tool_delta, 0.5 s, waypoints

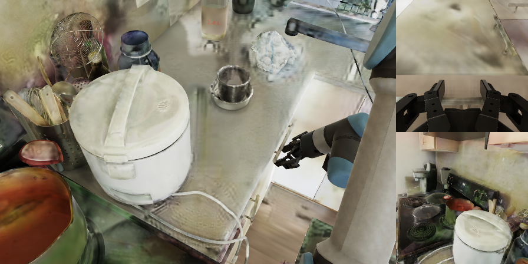R 270 853 641, -52 81 28, -48 0 -88, 54. Camera 905, 0 75 66, 100 0 0

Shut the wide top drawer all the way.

R490500508500500500501
